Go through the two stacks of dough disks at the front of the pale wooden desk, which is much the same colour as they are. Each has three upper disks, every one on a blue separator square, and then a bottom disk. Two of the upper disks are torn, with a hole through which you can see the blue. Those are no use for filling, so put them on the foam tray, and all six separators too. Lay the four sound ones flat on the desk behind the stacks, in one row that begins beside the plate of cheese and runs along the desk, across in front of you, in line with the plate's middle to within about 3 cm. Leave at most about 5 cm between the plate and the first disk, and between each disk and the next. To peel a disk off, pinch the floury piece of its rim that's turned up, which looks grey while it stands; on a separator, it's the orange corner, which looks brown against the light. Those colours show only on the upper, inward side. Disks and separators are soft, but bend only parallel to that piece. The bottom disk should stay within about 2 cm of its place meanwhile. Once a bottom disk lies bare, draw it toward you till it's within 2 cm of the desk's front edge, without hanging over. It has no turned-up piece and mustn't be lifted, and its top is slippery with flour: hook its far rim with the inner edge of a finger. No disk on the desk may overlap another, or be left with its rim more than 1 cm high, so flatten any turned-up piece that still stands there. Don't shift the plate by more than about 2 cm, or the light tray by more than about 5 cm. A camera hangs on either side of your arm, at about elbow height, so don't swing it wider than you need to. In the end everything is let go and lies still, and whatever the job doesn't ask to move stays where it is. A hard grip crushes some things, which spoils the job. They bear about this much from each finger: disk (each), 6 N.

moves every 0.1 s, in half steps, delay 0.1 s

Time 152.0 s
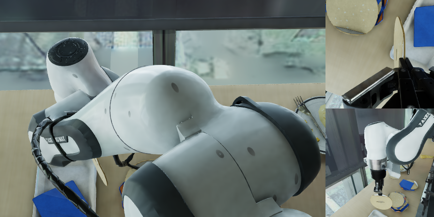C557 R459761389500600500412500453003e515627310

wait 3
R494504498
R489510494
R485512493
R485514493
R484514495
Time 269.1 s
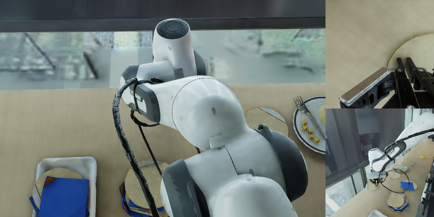C557 R503801438500600502430498571011e525680333

R506500461494498498500
R505500465494498498500
R505500471
R500500500500500500500
R500500500
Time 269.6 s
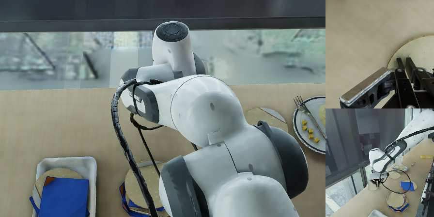C557 R503801436500600502430499571011e524677333

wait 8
R499502494
R499502489
R500504487
R499502482
R497502475
R498502473
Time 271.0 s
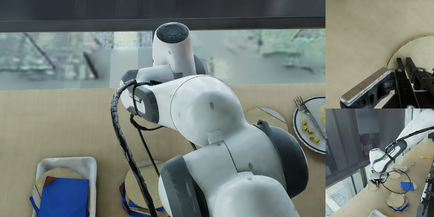C557 R503801436499600503430497571011e524676333

R498502468
R497502462
R499502463
R500502462
R501502460
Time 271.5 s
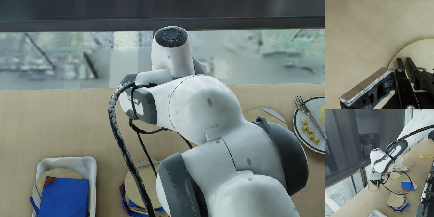C557 R502801434499600504429496571011e523673333

R501504463
R503502461
R502502458
R503502461
R501502460
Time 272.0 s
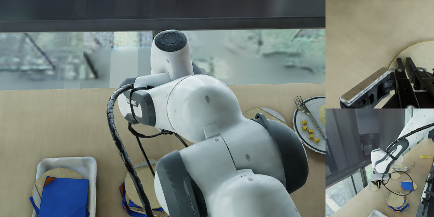C557 R502801432499600504429496571011e523671332

R501502460
R501500463
R502500468
R501500473
R503500477
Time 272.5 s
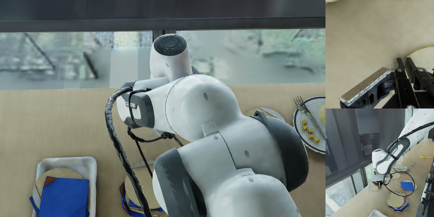C557 R502801429499600504429497571011e522668332

R502500481
R500500500500500500500
R500500500
hold
hold
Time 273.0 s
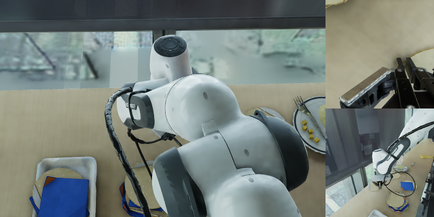C557 R502802428499600503429497571011e522667331

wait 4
R500480503498500499528
R502460504495500496528
R513456528504502488526
R526456551510504477517
R538468574521504468508
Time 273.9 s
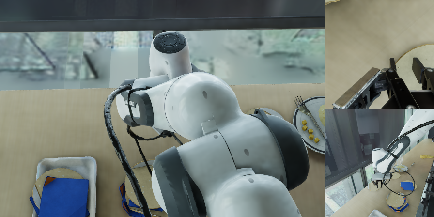C557 R502798430501600505430497571036e521666331

R543482588525504462500
R531496573522504469500
R529508582525504469500
R531514586526502467500
R528512581525500471500
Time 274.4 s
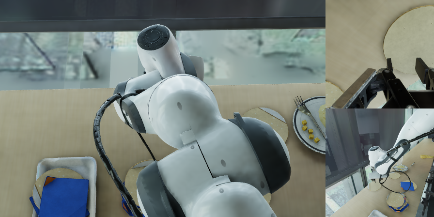C557 R509794441518597517433500574041e516670330

R522514579524500473500
R518512573521500476500
R516510569520500475500
R514510560517500478500
R510510549513500480500
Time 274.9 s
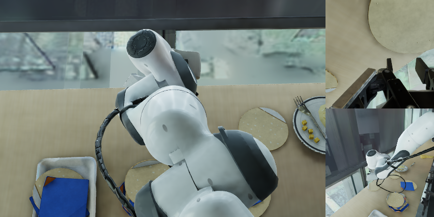C557 R514794452531591528435499576041e515681329

R504516537510498485500
R502518527506498487500
R501522521504498488500
R503524518505498491500
R506524518503498492500
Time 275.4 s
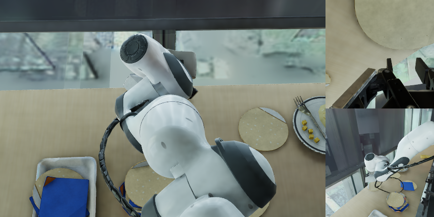C557 R515797456536588532435499576041e516690329

R508520516503498492500
R507512513503498492500
R506506512502500494500
R504504508501500493500e526538500
R504502508501500493500
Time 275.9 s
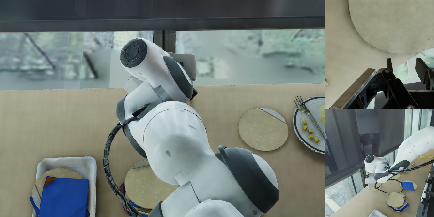C557 R515799457537587533435499576041e518696329

R502504507
R497500510
R489492514
R480482515
R500500500500500500500
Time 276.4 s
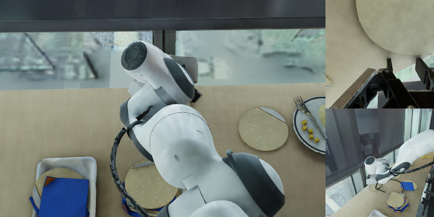C557 R519802456541586532436502576041e521699329

R500500500
hold
R497498500
R496498499
R494498501
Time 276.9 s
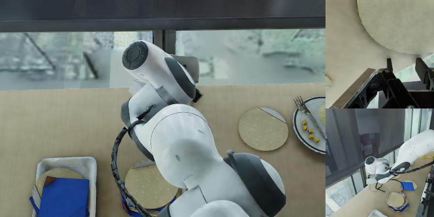C557 R519802456541586531436502577041e521699329

R494498501
R490498497
R484496495
R478494493
R475494490502500501500
R469492488
R464488487
R461484485502500501500
R461484485
R461482485500502503500
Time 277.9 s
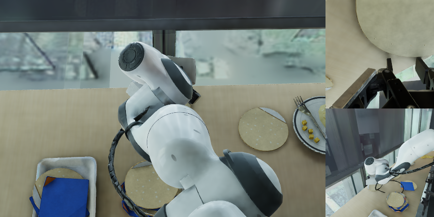C557 R517802455541585531437502577041e520698329

R464480487
R464480487
R466476488502502504500
R464474487
R464472487502502504500
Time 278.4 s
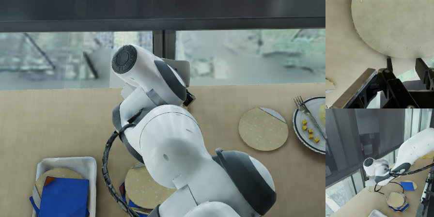C557 R514802453542585531438502578041e517697328

R464472487502504504500e477448500
R467472487502504504500e480452499
R469476488501504506500
R469480488501504506500
R470480486499506504500
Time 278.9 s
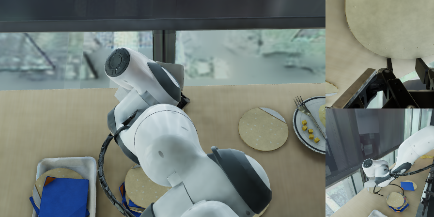C557 R511802451542585531440501580041e515694328

R468478485499506504500
R467478481498506503500
R465476477498506503500
R465476477498508503500
R466476475498508503500
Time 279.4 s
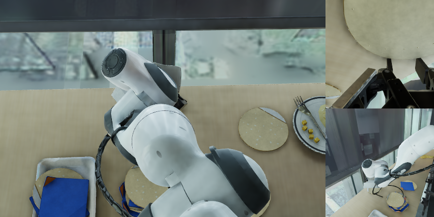C557 R509802450542586530442500582041e514694328

R466478475496508505500
R469478475496508505500
R471478479496506505500
R475474483498504503500
R477478484
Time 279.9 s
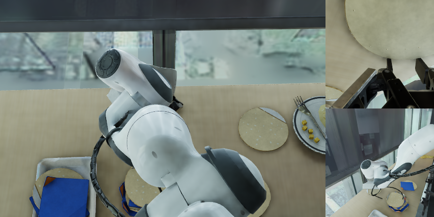C557 R507802448543586528445500583041e513693327

R478476485
R500500500500500500500
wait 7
R494500495500504500500
R489498488499508502500
R482496483499512502500
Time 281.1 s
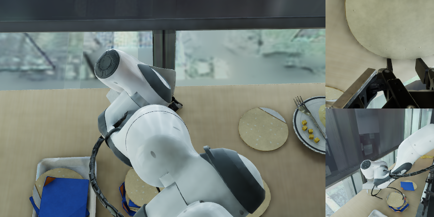C557 R507802447543586528446500584041e512692327

R475496480498514503500
R469494478498514506500
R462498477498514506500
R457498476497514508500
R456496475497516508500
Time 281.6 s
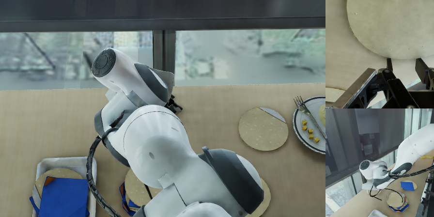C557 R506802444546586524453501588041e512693327

R453500475498514509500
R453500478498514509500
R453498478498514509500e497506498
R452498477498514509500
R451498479498512509500
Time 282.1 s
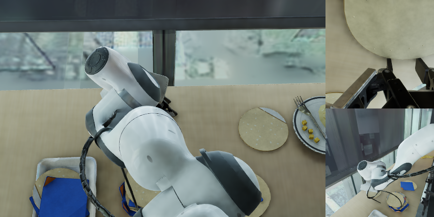C557 R503802440546587519461501592041e511694326

R452498483498510509500
R454498487498508509500
R454496487499508507500
R453496488499506507500
R450494489498504509500
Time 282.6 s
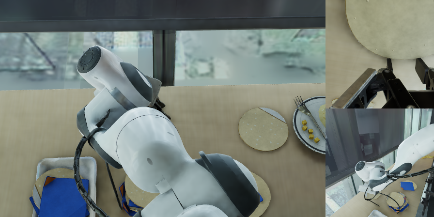C557 R499802437546587515467501595041e510695326

R446492490498502509500
R446496490498502509500
R446500490500502510500
R447498493501502508500e502526494
R445494492500502510500e502524494
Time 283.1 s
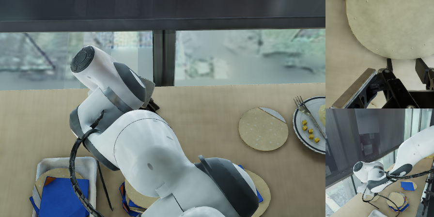C557 R495802436545588513469502595041e510697325

R443494491500502510500
R447494493501502508500
R450494496501502508500
R451494497501500508500
R450494496501500508500
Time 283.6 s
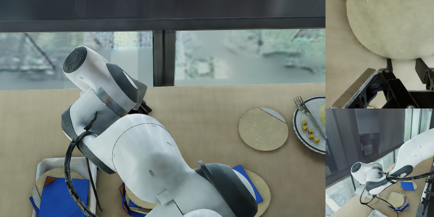C557 R490802434544589512470501596041e510700324

R450494496501502508500
R448492495500502510500
R445492492498502509500
R442494490498502509500
R440494488498502509500
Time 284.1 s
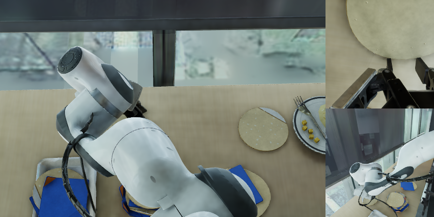C557 R486801433543590513471500596041e511703323

R443494485500502510500
R449494490498502506500
R452494487501502508500
R457494489501502508500
R461492492499500507500
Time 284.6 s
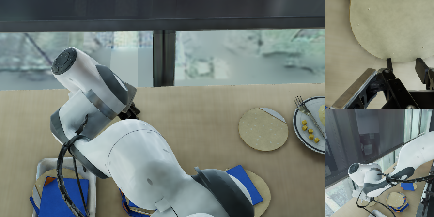C557 R482801432541590513471499596041e510703323

R465492493499500507500
R468492495499500507500
R500500500500500500500
hold
hold
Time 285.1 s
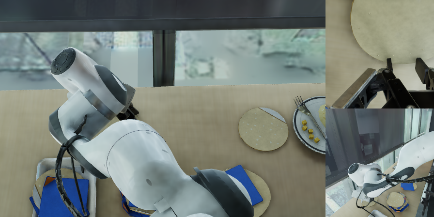C557 R481801431541591513472499596041e509703323

hold
hold
hold
hold
hold
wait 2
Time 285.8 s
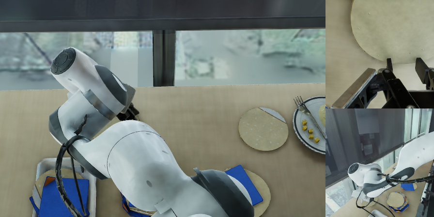C557 R482801431541591513472499596041e510703323

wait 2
R500490500
R500482500499500504500
R500474500498498506500
R500468500498498509500
R503468500493498515500
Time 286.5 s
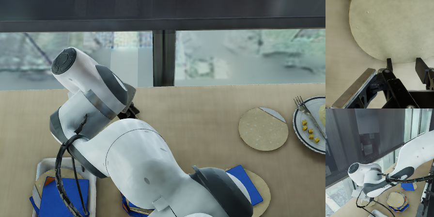C557 R482801433540591514472498596041e509701323

R502466494488496521500
R499472492487494526500
R496476489487492526500
R493482487487492526500
R488484486487492526500
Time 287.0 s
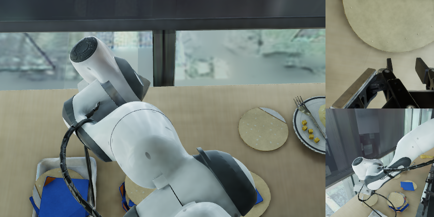C557 R486799435532594511471499596041e509690326

R484484488489492527500
R485484490489492527500
R485484490489490527500
R483484492490490528500
R481488492491492524500
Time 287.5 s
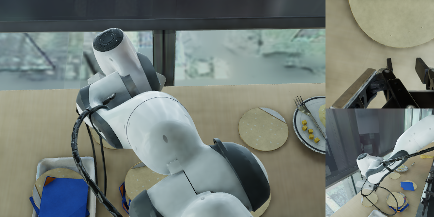C557 R489801435520598506469501595041e513687328

R478490493494492521500
R473492492496492515500
R468496492498494512500
R468494492500494510500
R469492494501494508500
